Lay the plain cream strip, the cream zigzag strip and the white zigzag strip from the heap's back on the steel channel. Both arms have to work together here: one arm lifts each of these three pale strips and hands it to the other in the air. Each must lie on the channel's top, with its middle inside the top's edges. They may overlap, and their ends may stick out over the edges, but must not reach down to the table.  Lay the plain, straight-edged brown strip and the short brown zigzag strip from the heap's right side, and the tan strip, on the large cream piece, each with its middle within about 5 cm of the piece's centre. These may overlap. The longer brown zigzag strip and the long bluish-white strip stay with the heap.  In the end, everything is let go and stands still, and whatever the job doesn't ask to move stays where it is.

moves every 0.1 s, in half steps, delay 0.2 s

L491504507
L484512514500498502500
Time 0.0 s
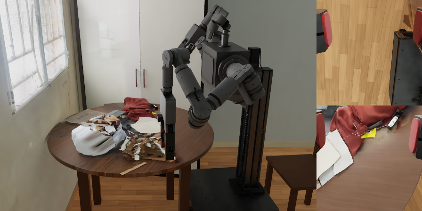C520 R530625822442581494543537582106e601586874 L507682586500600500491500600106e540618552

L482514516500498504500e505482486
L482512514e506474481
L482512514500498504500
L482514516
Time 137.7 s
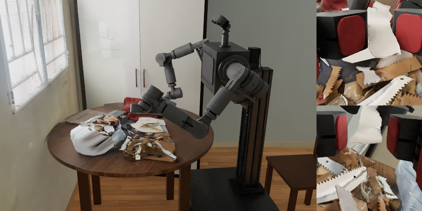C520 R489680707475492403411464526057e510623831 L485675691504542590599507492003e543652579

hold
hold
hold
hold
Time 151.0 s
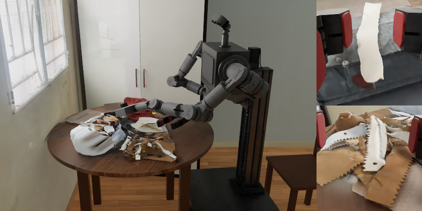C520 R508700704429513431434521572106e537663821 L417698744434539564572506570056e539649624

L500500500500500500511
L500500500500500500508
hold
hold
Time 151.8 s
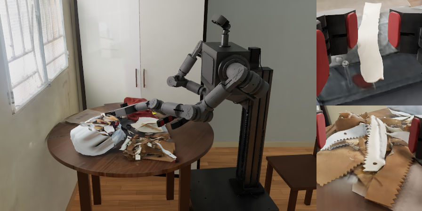C520 R508700704429513431434521572106e537663821 L417698744434539564572506570052e539649624

hold
hold
hold
L500500500500500500510
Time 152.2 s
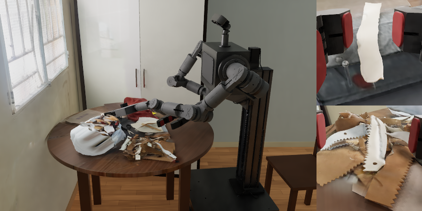C520 R508700704429513431434521572106e537663821 L417698744434539564572506570049e539649624

L500500500500500500513
L500500500500500500505
hold
hold
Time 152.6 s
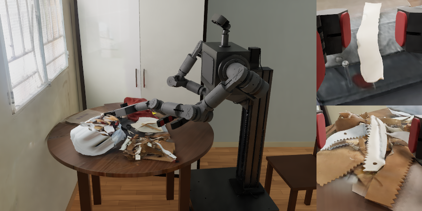C520 R508700704429513431434521572106e537663821 L417698744434539564572506570064e539649624

L500500500500500500506
L500500500500500500509
L500502500500500500509
L500494500500500500518
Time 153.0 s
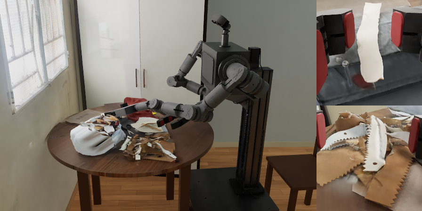C520 R508700704429513431434521572106e537663821 L417698744434539564572506570059e539649624

L500488500500500500516
L502478496500498500519
L505468492500500500522
L509454489500500500517
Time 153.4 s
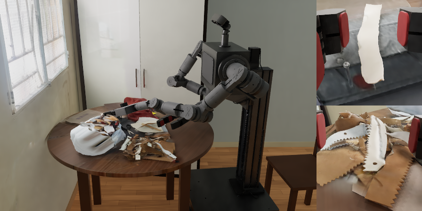C520 R508700704429513431434521572106e537663821 L417696743434539564571505570081e539648623

L512444485498500498519
L507468491
L500494496e510512505
Le515516510
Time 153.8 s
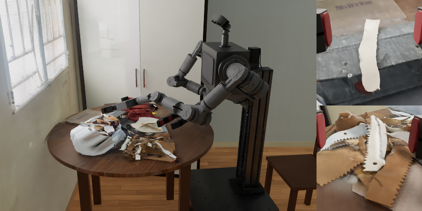C520 R508700704429513431434521572106e537663821 L419685742435539565572505570106e537648618

hold
hold
hold
hold
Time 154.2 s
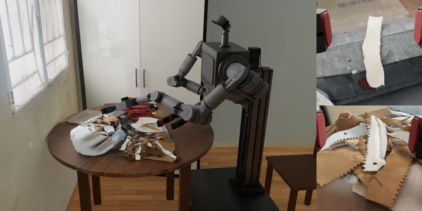C520 R508700704429513431434521572106e537663821 L419687740434541563571505570106e537648618

hold
L497498492502498498500e502504498
L489492473503492492500e495496491
L485486454504488484500e484482482
L488480438505486476500e475472473
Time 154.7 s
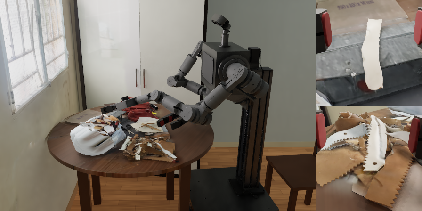C520 R508700704429513431434521572106e537663821 L419686740434541564571504571106e537648617

L503474434503488470500e469462467
L527470436504490466500e468454462
L554468445502494464500e468452458
L577468452500500466500e470448461
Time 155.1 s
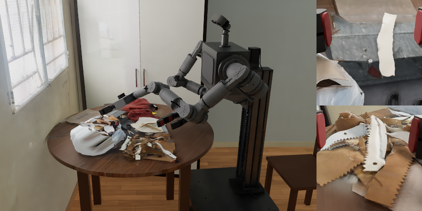C520 R508700704429513431434521572106e537663821 L419681728438551559563489577106e532642612

L597468458497504468500e474450459
L605470461493508471500e480450466
L598474464492510477500e483458470
L579480474494510483500e490468477
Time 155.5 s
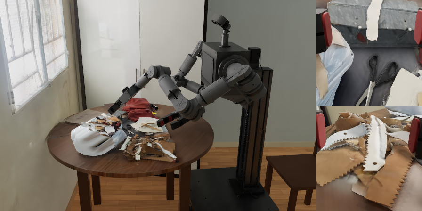C520 R508700704429513431434521572106e537663821 L436674718452566558559475577106e526631604

L548490483495506491500e494482485
L519496494e499494494
hold
hold
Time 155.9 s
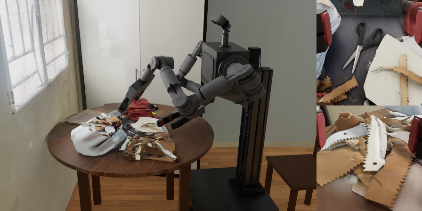C520 R508700704429513431434521572106e537663821 L450671713463573558561472574106e524625600

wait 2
L507516477501498492500e503508490
L528556423499492474500e509520469
L560588374499488456500e515532449
L589590361501492448500e522538440
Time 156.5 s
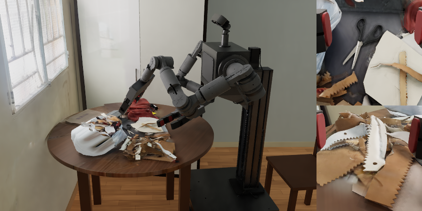C520 R508700704429513431434521572106e537663821 L452674708466574557558469575106e524626597

L597566382503496452500e524532446
L570534427503498468500e516520465
L529512475503500488500e508510485
L506502499
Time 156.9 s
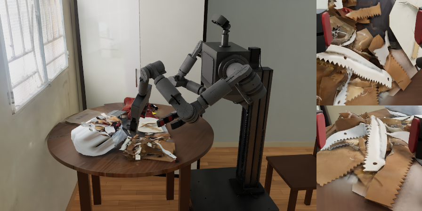C520 R508700704429513431434521572106e537663821 L468690681489582556540452578106e528633587

hold
hold
hold
L500502500
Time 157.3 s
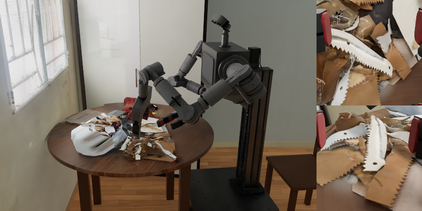C520 R508700704429513431434521572106e537663821 L471691680492582556539450578106e529634585

L500502502
L500504502
L502504502
L502504502
L500506502
L500506502
L502504502
L502504502
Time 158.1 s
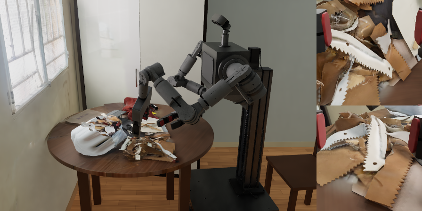C520 R508700704429513431434521572106e537663821 L471692680492582557539450578106e529634585

L502506502
L502506502
L502504502
L500504502
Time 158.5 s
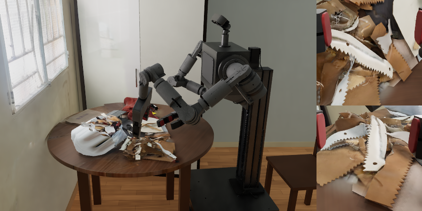C520 R508700704429513431434521572106e537663821 L471693681492582557539450578106e530635585

L500504504
L502504504
L502506502
L502506502
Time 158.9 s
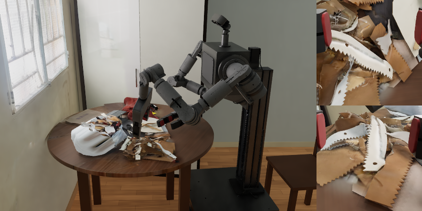C520 R508700704429513431434521572106e537663821 L471693681492582557539450577106e530635586

L502504502
L500504502
L500506502
L502506502
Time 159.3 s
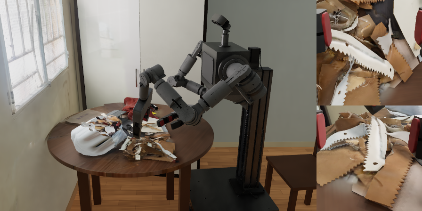C520 R508700704429513431434521572106e537663821 L471694682492582557539450577106e530636586

L502504502
L500500500
hold
hold
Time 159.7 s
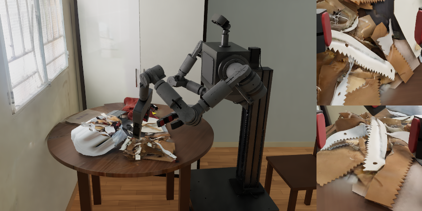C520 R508700704429513431434521572106e537663821 L471695682492582557539450577106e530637586

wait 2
L502498498
L502496498
L502496498
L502496496
L500496496
hold
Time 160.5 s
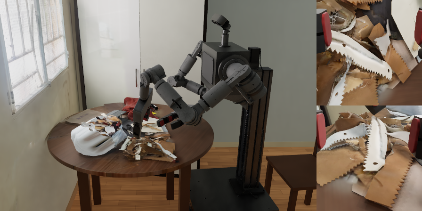C520 R508700704429513431434521572106e537663821 L472694683492581557539450577106e530636586

L502500498
L502500496
L503500494
L505500494
L502500496
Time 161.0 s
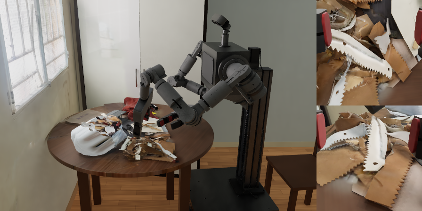C520 R508700704429513431434521572106e537663821 L472694682492582557539450577106e530636585

L502500496
L503500494
L503500494
L502500496
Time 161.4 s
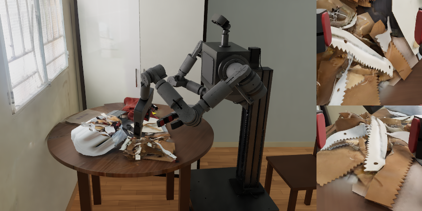C520 R508700704429513431434521572106e537663821 L473694681492582557539450577106e531637585

hold
L500502498
L500504498
L500504500
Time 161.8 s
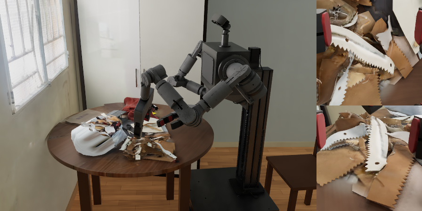C520 R508700704429513431434521572106e537663821 L473694680492582557539450577106e531637584

L500506500
L502506500
L500500500
L500500500
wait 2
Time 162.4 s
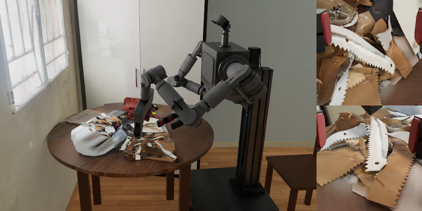C520 R508700704429513431434521572106e537663821 L473694680492581558539450577106e531638584

L498500502
hold
L498500504
hold
L498500502
L498500504
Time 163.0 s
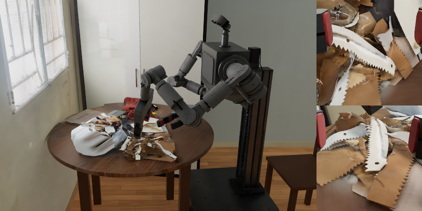C520 R508700704429513431434521572106e537663821 L473694680491582557539450577106e531637584

L498500504
L496500504
L498500504
L498500504
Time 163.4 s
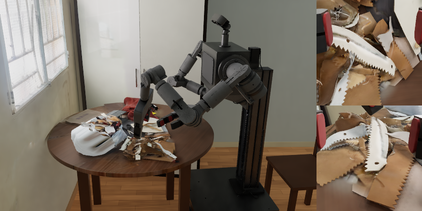C520 R508700704429513431434521572106e537663821 L472695681492582557539450577106e531637585

L498502504
L497502506
L497502506
L498500504
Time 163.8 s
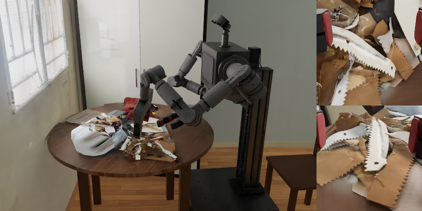C520 R508700704429513431434521572106e537663821 L472695681492582557539450578106e531637585

L498500502
L498502504
L496502504
L496502504
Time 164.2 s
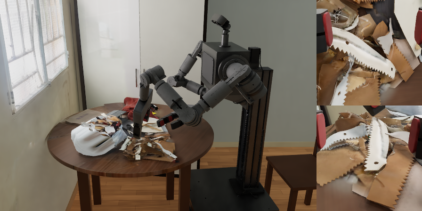C520 R508700704429513431434521572106e537663821 L472695682492582557539450578106e530637586

L498502504
L498502504
L498502504
L498502504
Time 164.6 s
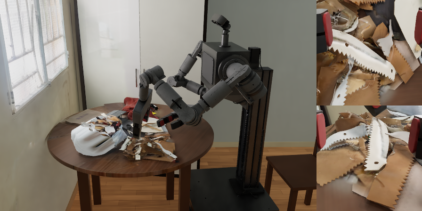C520 R508700704429513431434521572106e537663821 L471696682492582557539450578106e530637586

L498502504
L498502504
L498502504
L498504502
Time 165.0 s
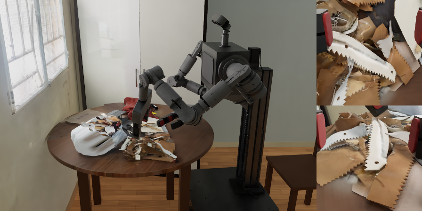C520 R508700704429513431434521572106e537663821 L471696683492582557539450578106e530637587

L498504502
L498504504
L498502504
L500502502
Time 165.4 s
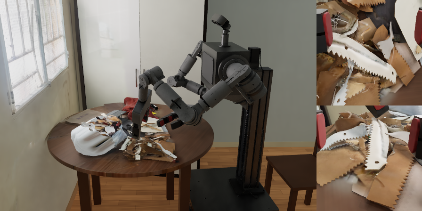C520 R508700704429513431434521572106e537663821 L470697683492582557539450577106e530637587

L500504502
L498504502
L498504502
L500504504
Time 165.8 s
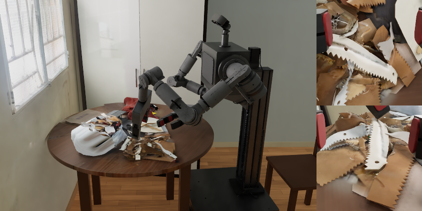C520 R508700704429513431434521572106e537663821 L470697684492582557539450577106e530637588

L500504502
L498504502
L498504502
L498504504
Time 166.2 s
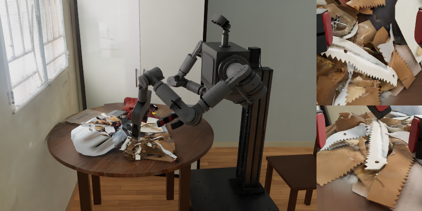C520 R508700704429513431434521572106e537663821 L469698684491581557539450577106e530637588

L498504502
L500504502
L500504502
L500504502
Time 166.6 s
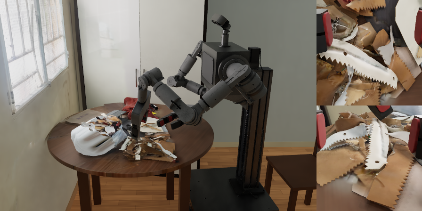C520 R508700704429513431434521572106e537663821 L469699685491581558539450577106e530637588

L500504502
L500504500
L500504500
L500506502
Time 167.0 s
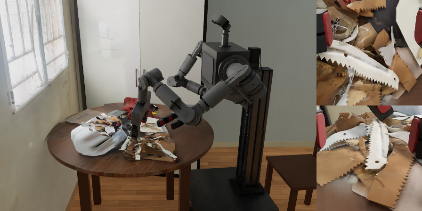C520 R508700704429513431434521572106e537663821 L468699685491581558540450577106e530638588

L500506502
hold
hold
hold
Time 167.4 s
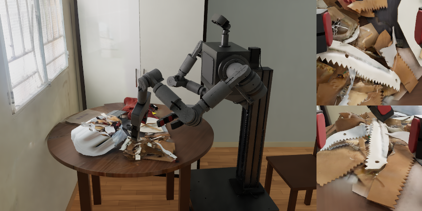C520 R508700704429513431434521572106e537664820 L468700685491581558540450577106e531638588

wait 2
R507504491504504498500 L500496500
R512510481508506497500 L500492500
R514512477508506497500 L500490500
R514512477508506497500 L500488500
R512508483506506497500 L500490502
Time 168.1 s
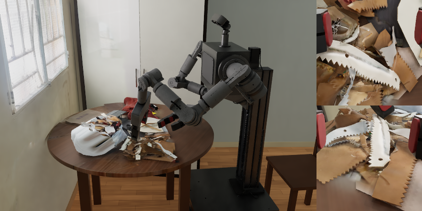C520 R510701701427517433436519575106e539666817 L469700685491581557539450577106e530638589

R512508483506506497500 L498488500
R512510483508506497500 L496484498
R512508483508506497500 L496482498
R512508485506504497500 L496484498
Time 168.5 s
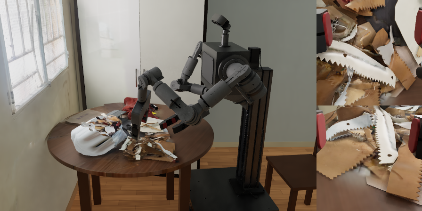C520 R512703697425522438440516578106e545670811 L469698685492582557539450577106e530636589

R510508485506504499500 L496486500
R507506487506504499500e512506465 L498486500
R507504491e505504472 L498490500
R507504491502502498500 L498492500
